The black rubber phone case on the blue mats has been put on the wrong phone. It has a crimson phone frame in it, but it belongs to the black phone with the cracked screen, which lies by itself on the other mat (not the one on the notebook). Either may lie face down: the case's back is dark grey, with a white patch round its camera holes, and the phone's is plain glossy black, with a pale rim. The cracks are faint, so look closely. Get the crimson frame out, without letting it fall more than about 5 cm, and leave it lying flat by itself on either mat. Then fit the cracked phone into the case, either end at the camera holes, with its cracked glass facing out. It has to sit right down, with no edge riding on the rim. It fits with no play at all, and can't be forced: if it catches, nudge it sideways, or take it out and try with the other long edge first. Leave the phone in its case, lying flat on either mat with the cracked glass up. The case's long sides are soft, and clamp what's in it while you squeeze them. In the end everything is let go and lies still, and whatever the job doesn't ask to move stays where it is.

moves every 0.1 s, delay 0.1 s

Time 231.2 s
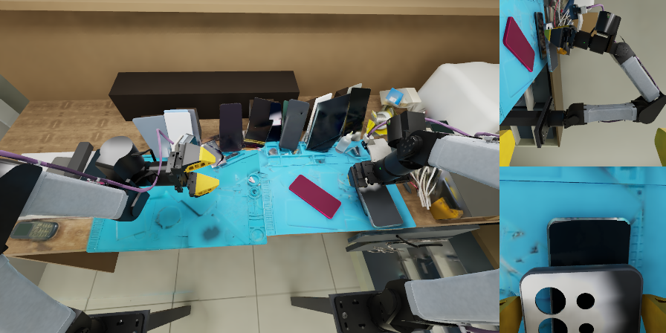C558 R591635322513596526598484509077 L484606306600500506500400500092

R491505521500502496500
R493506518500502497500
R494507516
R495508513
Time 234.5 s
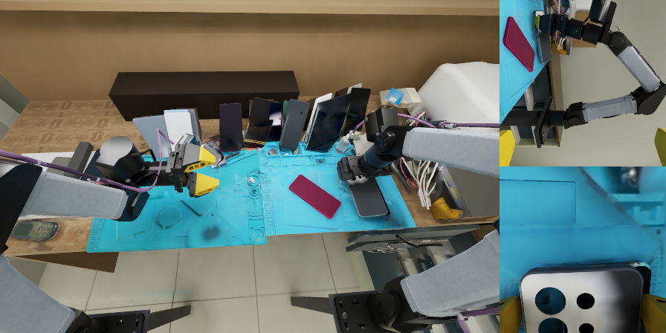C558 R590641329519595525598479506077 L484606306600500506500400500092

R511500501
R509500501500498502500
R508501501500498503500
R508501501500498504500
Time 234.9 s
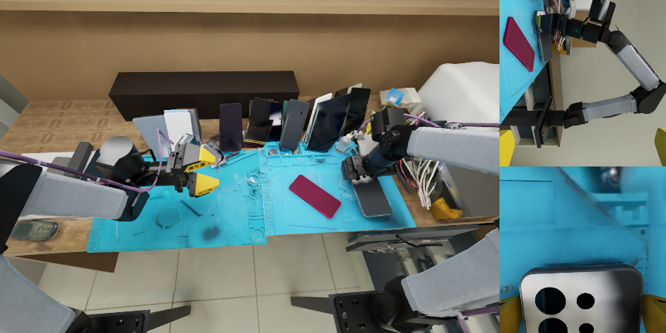C558 R593641329519595525598479506077 L484606306600500506500400500092

R506501500500498504500
R505501501500498505500
R503501500500497504500
R502501500500498503500
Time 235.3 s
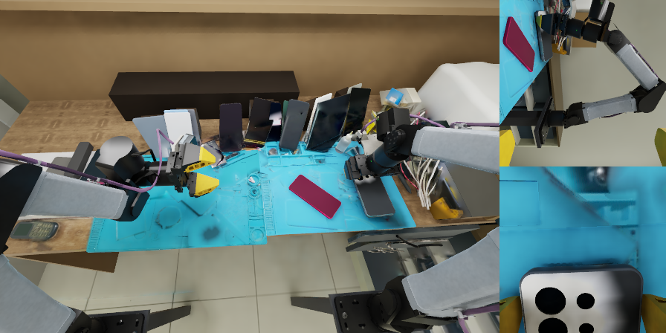C558 R595641330517595525598481506077 L484606306600500506500400500092

R501502500500498505500
R501503500500498506500
R501503500500498508500
R501503500500498509500
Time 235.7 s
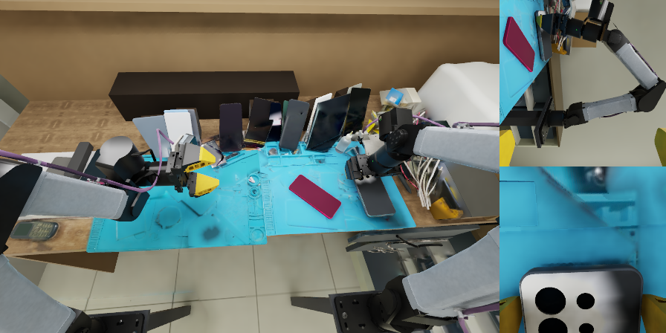C558 R596641330515596525598483506077 L484606306600500506500400500092

R500503499500498509500
R500504499499498510500
R499504499499498510500
R499504498499498510500
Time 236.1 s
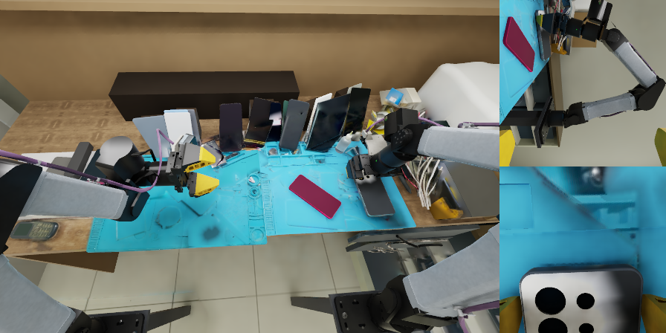C558 R597642331509596526599489505077 L484606306600500506500400500092

R498504496499497510500
R497503496499497511500
R497503496498497509500
R496504495498497507500
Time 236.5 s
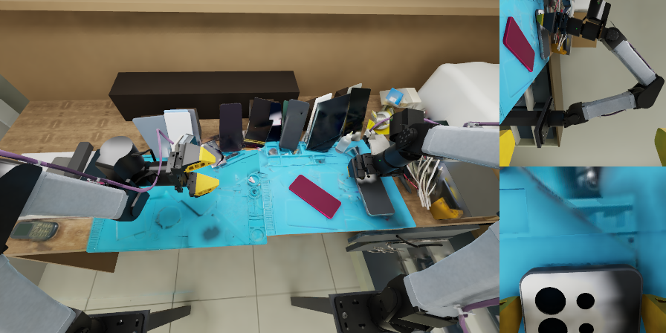C558 R597642331504596526600495505077 L484606306600500506500400500092

R495505495498497506500
R494506494498497506500
R494508494498497506500
R495508495498498505500
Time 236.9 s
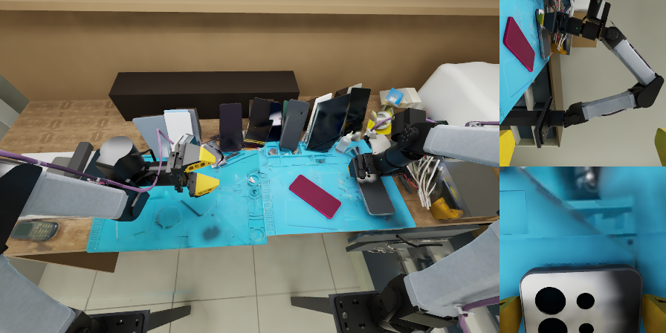C558 R597642331503597526600496506077 L484606306600500506500400500092

R495508495498498505500
R495507495499499505500
R495506495499499505500
R495506495499499505500
R495506495499499505500
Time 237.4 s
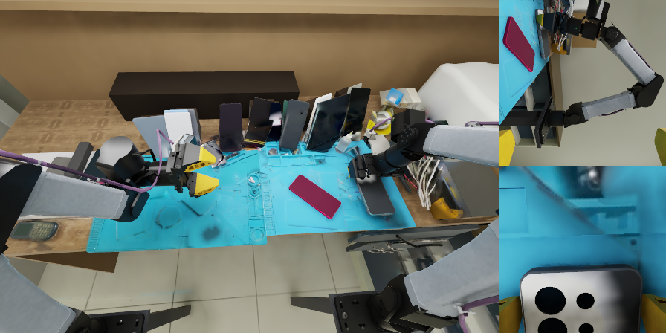C558 R597643331502597525600496506077 L484606306600500506500400500092

R495506495499499504500
R495506495499499503500
R496505495
R497505496
